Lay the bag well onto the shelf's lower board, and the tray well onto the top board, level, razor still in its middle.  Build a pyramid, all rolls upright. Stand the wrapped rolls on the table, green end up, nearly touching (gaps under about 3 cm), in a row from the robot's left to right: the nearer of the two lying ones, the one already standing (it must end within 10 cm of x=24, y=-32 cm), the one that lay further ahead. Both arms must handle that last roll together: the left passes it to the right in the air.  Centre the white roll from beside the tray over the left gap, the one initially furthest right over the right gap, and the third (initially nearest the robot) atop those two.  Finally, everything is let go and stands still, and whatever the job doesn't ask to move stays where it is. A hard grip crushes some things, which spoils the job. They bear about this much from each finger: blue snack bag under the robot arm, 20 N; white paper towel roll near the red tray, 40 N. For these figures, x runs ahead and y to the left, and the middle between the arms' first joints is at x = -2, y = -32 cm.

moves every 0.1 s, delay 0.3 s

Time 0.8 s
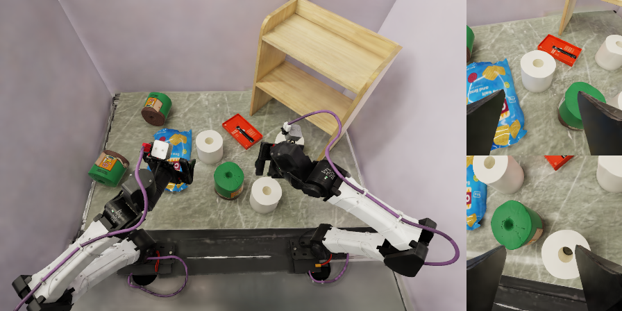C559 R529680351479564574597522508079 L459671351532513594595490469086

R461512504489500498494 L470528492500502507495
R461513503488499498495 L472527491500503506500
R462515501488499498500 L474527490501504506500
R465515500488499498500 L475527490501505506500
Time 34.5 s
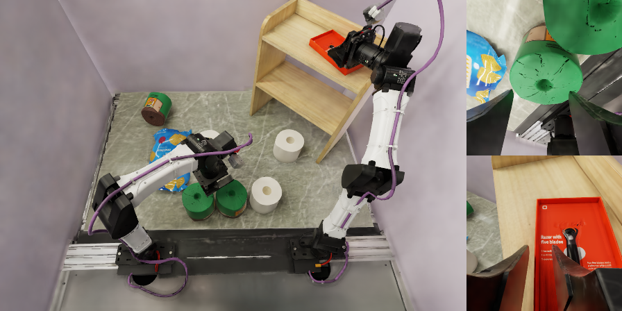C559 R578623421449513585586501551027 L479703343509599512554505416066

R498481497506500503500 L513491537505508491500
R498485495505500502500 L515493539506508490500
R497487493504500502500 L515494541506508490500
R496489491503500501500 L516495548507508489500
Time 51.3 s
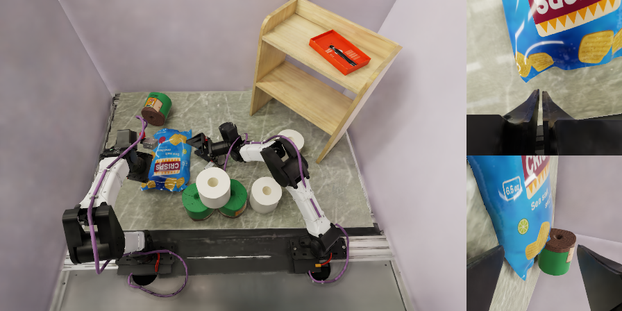C559 R459727392405527487473404498085 L421720353505594533598501482006

L497513499498496499500
L497511498498497499500
L497509497498497499500
L498508497499497499500
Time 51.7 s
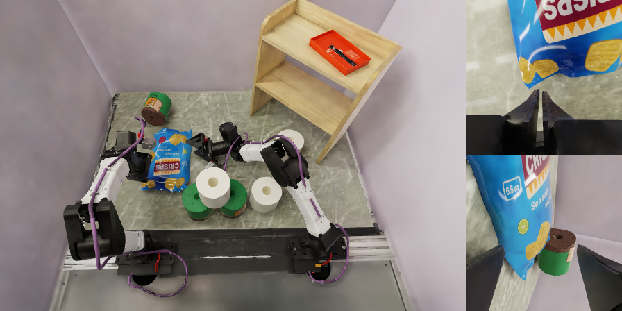C559 R459727392405527487473404497085 L420723354504594534599501484006

L499507496
L499507495
L499505496
L499504496
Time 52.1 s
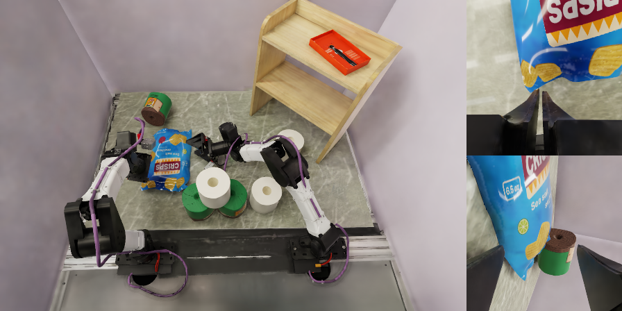C559 R459727392405527487473404497085 L420725355504594534599501486006

L500504495
L500504495
L500504495
L501503496
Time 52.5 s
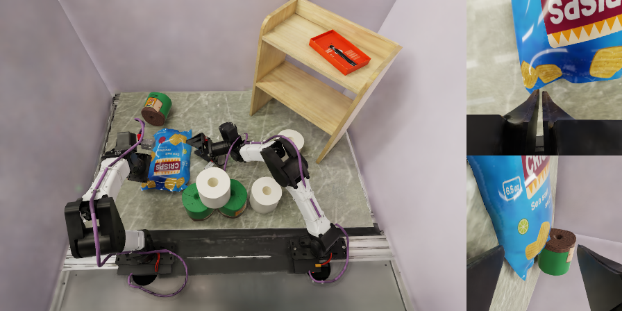C559 R459727392405527487473404497085 L420725355503594534599501487006

L501502498
L502501499
hold
hold
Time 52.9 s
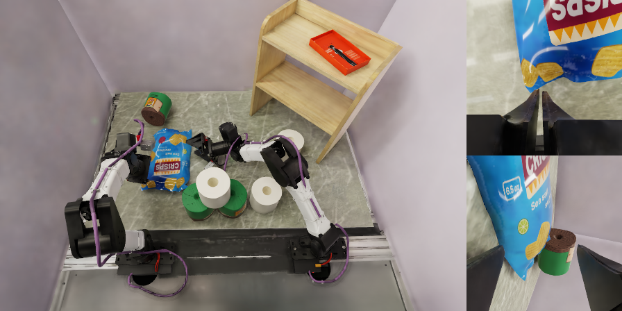C559 R459727392405527487473404497085 L419726354503594533599501488006

hold
R500501500 L501503500
R500502500 L501507500
R500506499 L501512501
R500509498 L501516502
R500511498 L501517505
R500514497 L501517507
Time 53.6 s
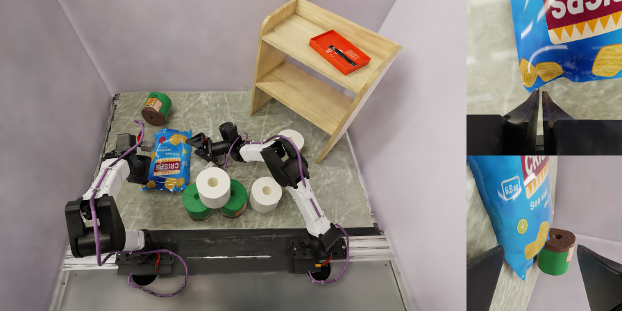C559 R459727392405527487473404497085 L419728353504595531599500488006

R501514497 L500516509503501500500
R501513497 L500516509503501500500
R501511497 L500515509503501500500
R501510497 L500515508503501500500
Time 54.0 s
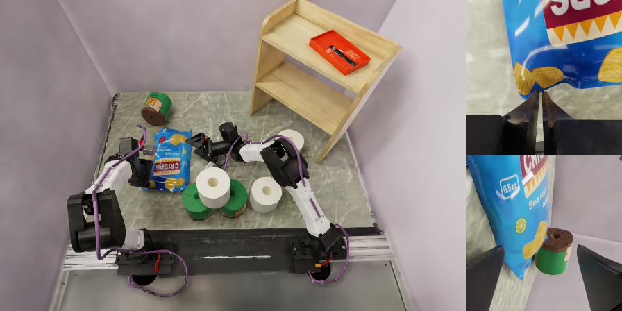C559 R459727392404526487474403496085 L420733352504595530599500488006

R501511497 L501510507503501500500
R501511497 L501506506
R498510497 L501504505
R495508496 L501503504
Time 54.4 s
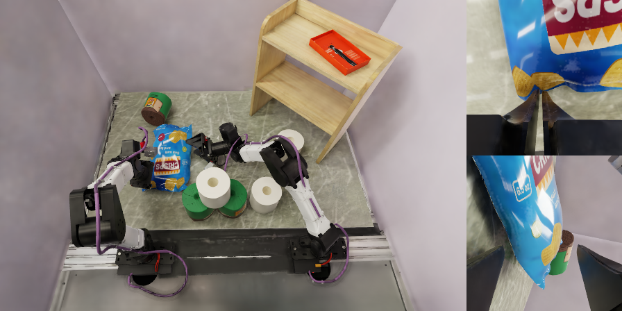C559 R459727392404526487474403495085 L419737354504595531599500488006

R489505496 L501502504
R483502496 L501502504
R477499497 L501502504
R475495501 L501501503
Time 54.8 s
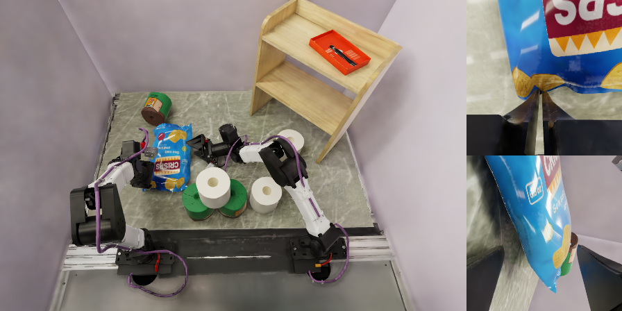C559 R458730391405527487473404497085 L419737354504595531599500488006

R475494503 L501501502
R476495504
R477497504499503500500
R477498504499503499500
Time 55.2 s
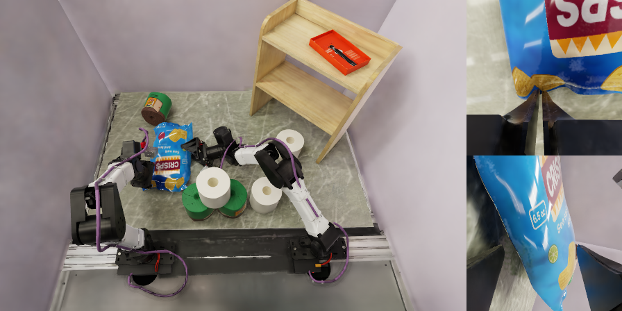C559 R452730388405526484474404496085 L419738355504595532599500488006

R477499504498503499500
R477498503499503498500
R481498503499504498500
R485499503499504498500
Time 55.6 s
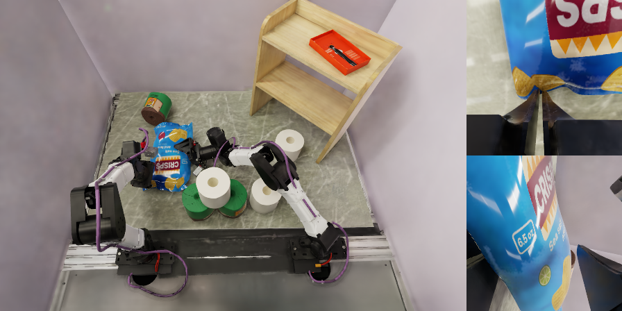C559 R445730388405525484475403495085 L419738355504594533599500488006

R491499505498504499494
R495498506498504500494
R497497507499503500488 L501498500
R497494507500503501488 L500496500
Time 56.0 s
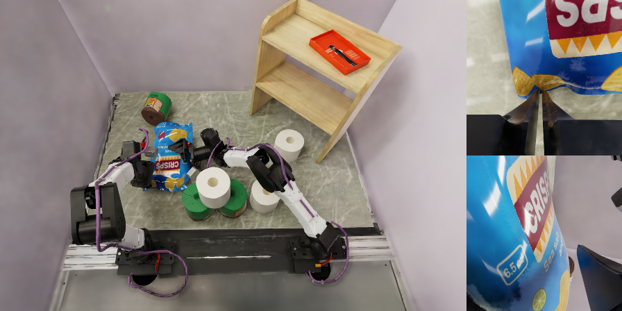C559 R440731387405526484475403496084 L419738355504594533599500488006

R497493507500503502488 L500491500
R497491506500503503488 L500486500
R496488506501502504488 L499479500
R497490506501502504488 L499472500
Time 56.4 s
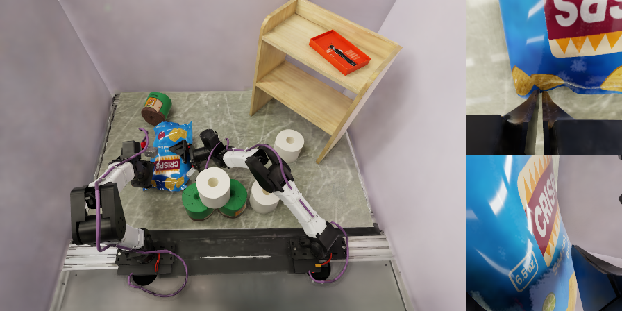C559 R441733387405526484473404498068 L419738355504594533599500488006

R498493504501502504488 L492464500
R499497502501501504488 L486460500
R500499500501500503488 L477458499
R500497499501499503489 L472459497
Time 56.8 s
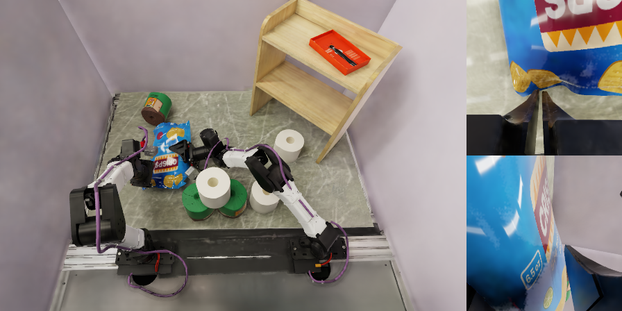C559 R440730389404523487477403499050 L420733355506594532599498487006

R500495499502499503493 L473463495
R500495498502499503495 L482472494
R500496498502499503500 L486475493
R501499498 L488477494
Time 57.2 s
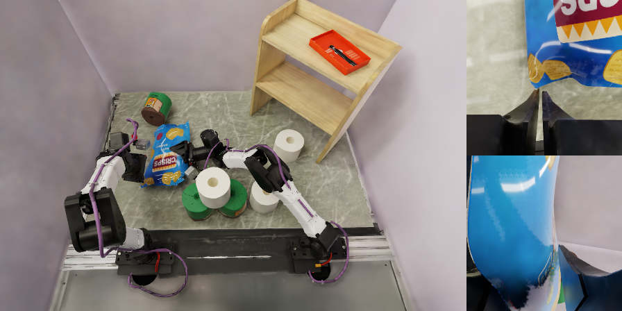C559 R440731389403522487478403500040 L413725356505594533599498490006

R501501497 L486475496
R501501498 L485475498
R501501498 L487478497
R500500498 L489480496
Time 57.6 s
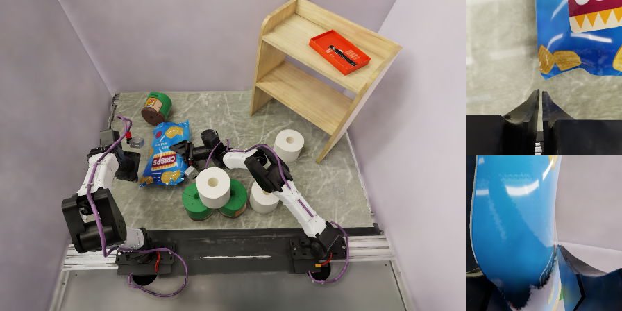C559 R439730389403520488480402498039 L410722355506595532599498488006

L490481496
L490480497
L489480498
L491483498
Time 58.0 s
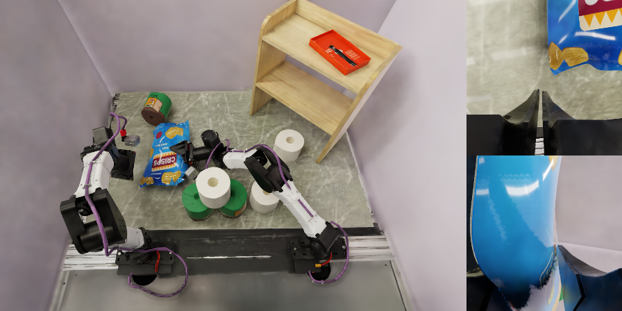C559 R440730389403520487480402498039 L407719355506595532599498488006

L493486498
L496489497
L496489497
L496489498
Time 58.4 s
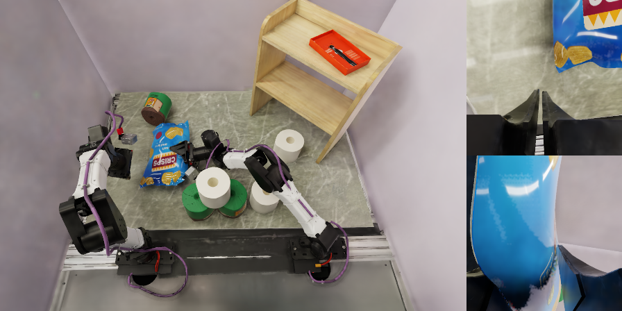C559 R440730388403520487480402498039 L406717355506594533599498488006

L496489498
L496490498
L496492498
L497495498
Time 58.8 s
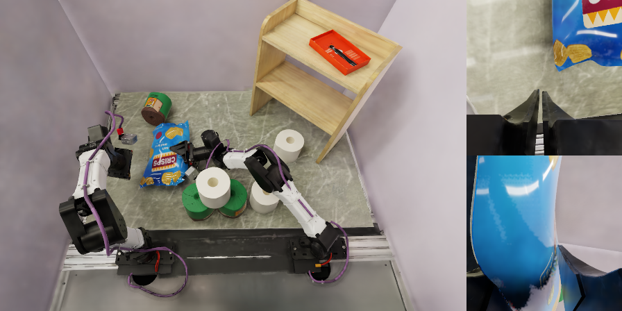C559 R440730388403520487480402498039 L406716355506594532599498487006

L497497499
L498498500
L498499500
L498499500
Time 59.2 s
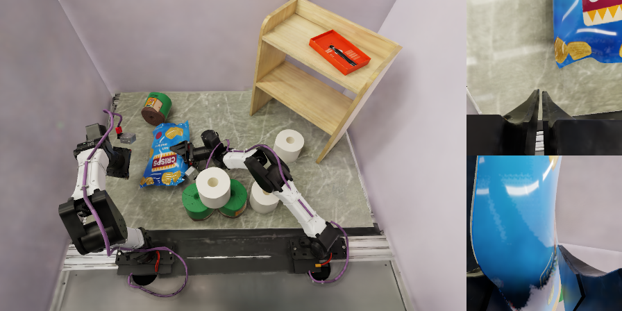C559 R440730388403520487480402498039 L405715354506595532599498487006

hold
hold
hold
hold
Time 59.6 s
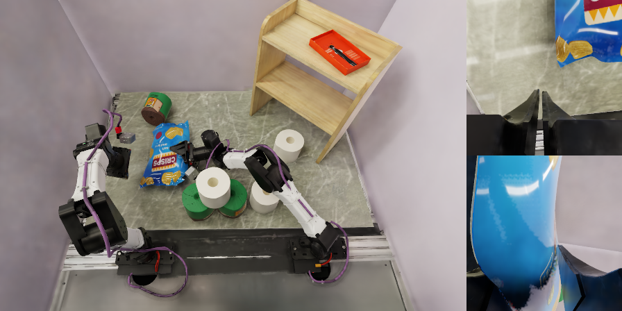C559 R440730388403520487480402498039 L405714354505594532599499487006

R501498500500500501500 L497500505501500499500
R502495500499500502500 L495499509503500499500
R504487501499500506500 L488497522507500497500
R505477501499500510500 L484497534510501496500
R504474501501499510500 L486499534509501495500
R503465501502500511500 L487500540512502495500
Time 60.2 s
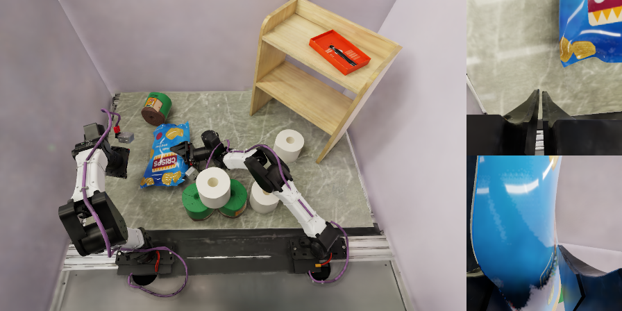C559 R440731388403520486480402501039 L403713355503594534599501489006

R504458504503501512500 L488500543514502494500
R506453505503503513500 L486500548516502493500
R508439507504506512500 L485502551519502493520
R510424510506509511500 L487504552521502494520
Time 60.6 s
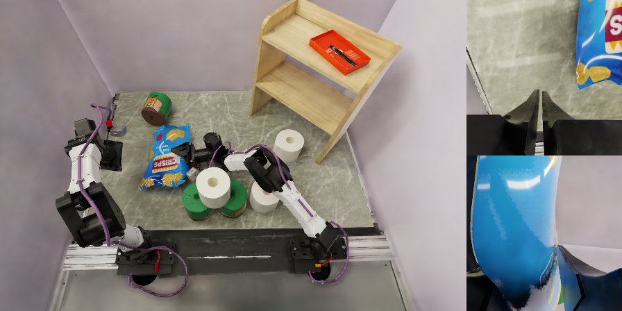C559 R441730386402514485485401504039 L397712364505591542599499490006

R507425512507508510500 L494503540517503495515
R503428514509508511500 L500502529512503496500
R503433515509508510500 L501505526511502495500
R509439514506512507500 L501510528513501495516
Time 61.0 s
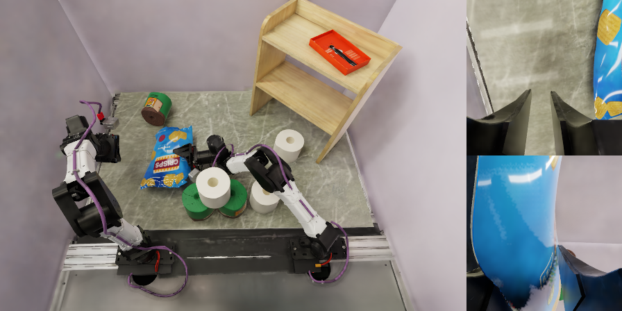C559 R443725385401511487488401508039 L391713375507583555599498490025

R513435513504515505500 L501515532516500494516
R515423513505517505500 L503520532517499494512
R510427513506514506500 L505518523513499493500
R507439512506511506500 L505513519510500494500
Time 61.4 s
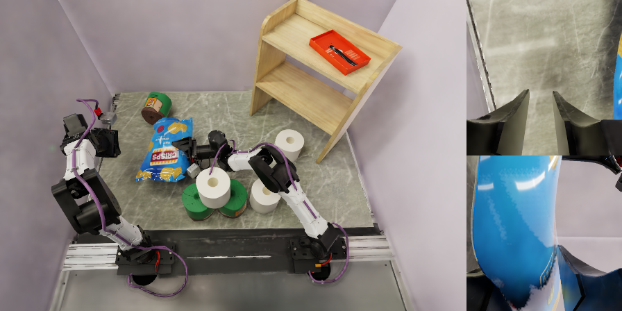C559 R445716386401508493492401506039 L390712382508576564599499489040

R510448512505513504500 L507511520512499495516
R515452511502515502500 L510515521515499495516
R519443511502518501500 L514522522517499494511
R515439509504516503500 L514517520514500495500
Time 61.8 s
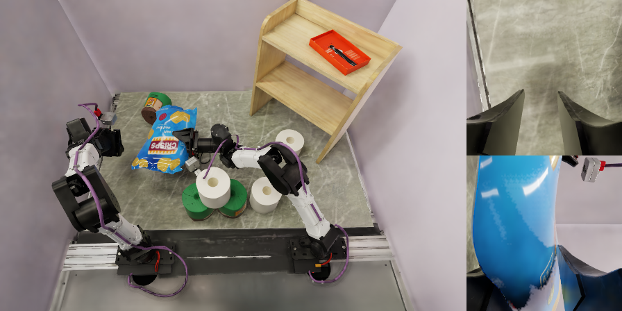C559 R447700388400504502496400502039 L389714387508569572599499490045

R516429509506517505500 L516511526517499496515
R519432508506519505500 L522508530519500497515
R521441508504521503500 L526510530520500497512
R526444510503524503500 L531511533522499497505
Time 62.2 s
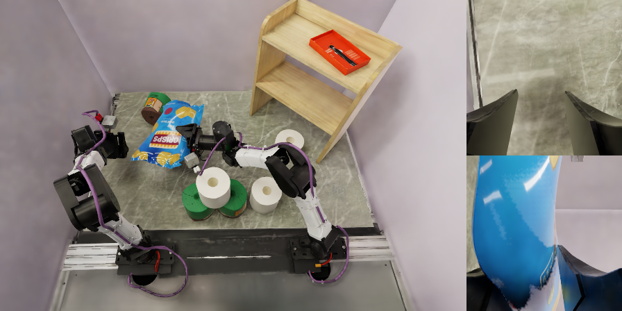C559 R451691390401506514495400503039 L390720391506561579600499494060

R529443511504526503500 L532506537524497497505
R527450511504524503500 L528501535523496498500
R529455511504525503500 L528495537523496499500
R531461512504525504500 L527491537523495499500
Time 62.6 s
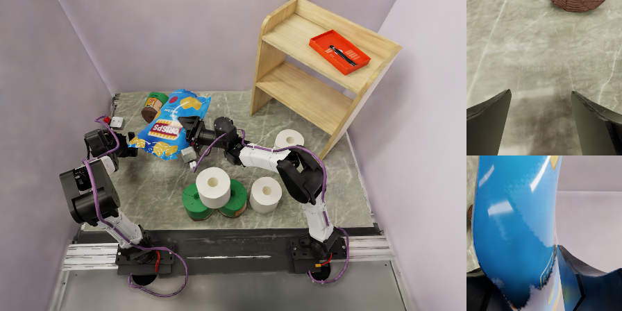C559 R455680391405506530495400503039 L398725398507547588600499493074

R530467510504524503500 L525491534522495499500
R534469510504526504500 L529495533521496498500
R538469509505529504500 L529495533521496497500
R534469507506525505500 L522493526517496497500
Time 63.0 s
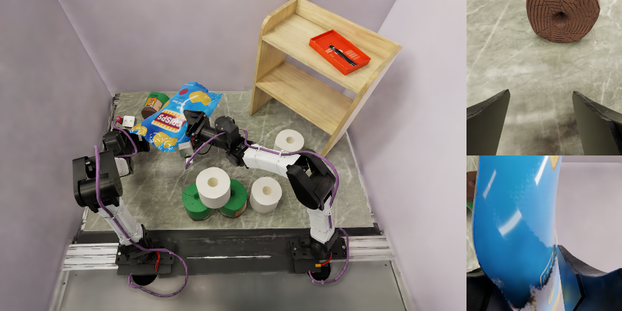C559 R462675394413508549493400504039 L408726410506530595600501494075

R539468506506526506500 L521488527518496497500
R543469506507528506500 L520481529519496498500
R552469504507532506500 L519483531519496498500
R556465503509534507500 L521490527516497498500
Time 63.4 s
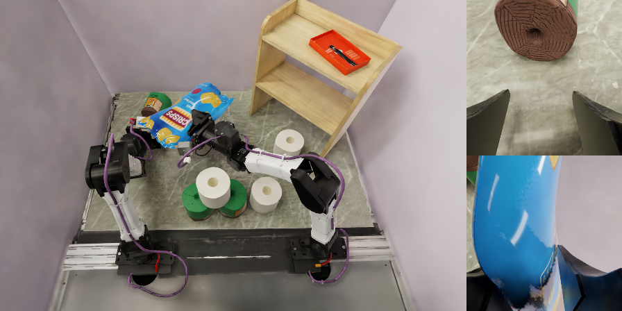C559 R468676395423510563491400505039 L415729416505522597600501495075

R560460501510535508500 L516492521513498497500
R563457500511536509500 L511491518511498497500
R566458499510536509500 L507491514509498497500
R567460497510536508500 L506493510507499497500
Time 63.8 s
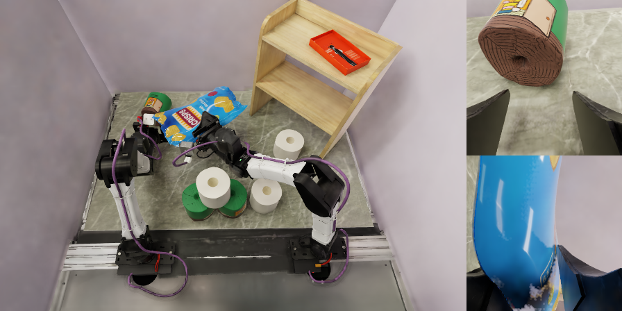C559 R479678395441512580489401506039 L420728425503510599600502497075

R566466496509536508500 L507496505505500497500
R565470495509536507500 L507498502504500497500
R564476495508536506500 L507498501503500497500
R563480493508536505500 L507498501503500497500
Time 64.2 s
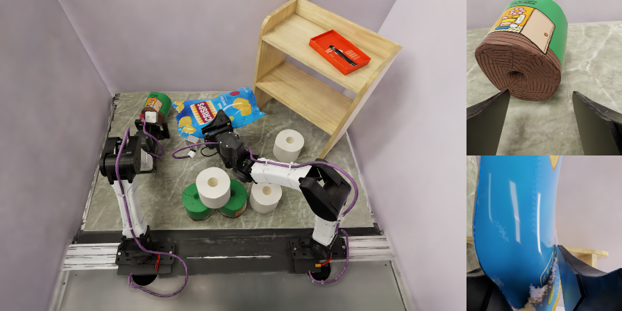C559 R494675396466507594492400504039 L420726428501505600600502499075

R562482492507535505500 L507498501503501497500
R561484492507535504500 L507499501503501498500
R559486492505534504500 L504499501
R554488492504532503500 L502499501
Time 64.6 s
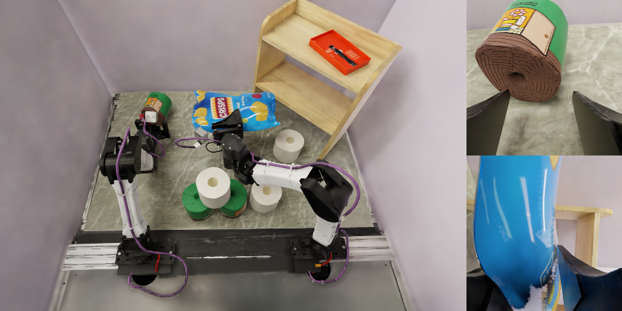C559 R508673396493502600494400502039 L420726428500504600600501499075

R543492494503525502500 L500497501
R538493495502522501500 L499498500
R531495495501519500500
R527496495501517499500
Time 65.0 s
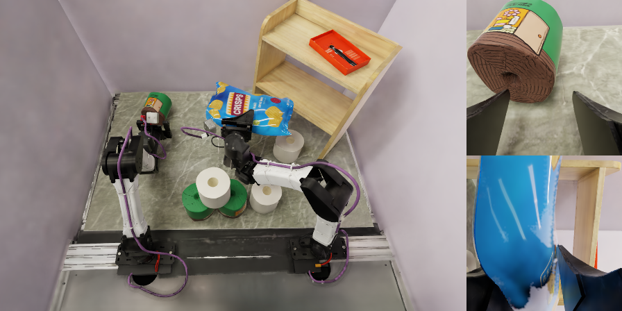C559 R520671394518498598498400499039 L422726428501502600600500499075

R525497496500516499500
R522497497500514499500
R520499497499513499500
R516500498499511498500
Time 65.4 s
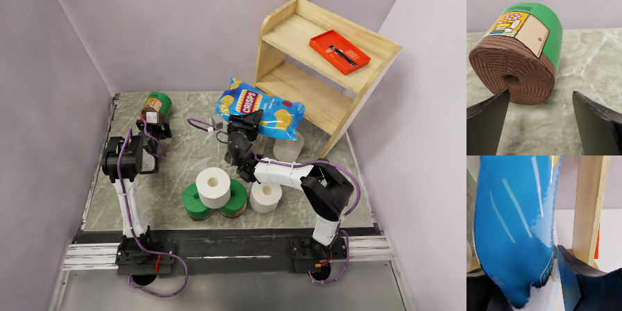C559 R527669393530497595499400497039 L422725428501501600600500499075

R514500498499510498500
R514499499499510498500
R513500499499510498500
R512501500498509498500
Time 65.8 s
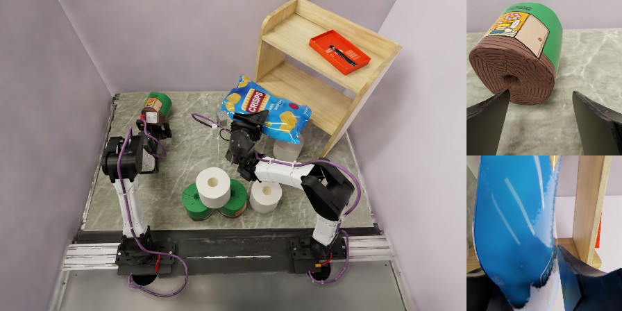C559 R530668392537496593499400496039 L422725428501501600600500499075

R510501500498508498500
R508500500498507498500
R506500500498506498500
R506500501498505498500
